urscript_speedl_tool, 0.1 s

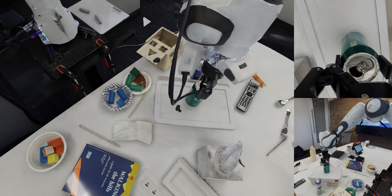R 197 498 290, -3 100 1, 31 0 95, 64. Camera 728, 1 89 45, 100 -1 0

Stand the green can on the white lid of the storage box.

speedl(in_tool([0.000, 0.000, 0.000, 0.00, 0.00, 0.00]), a=5)
rq_move(0)
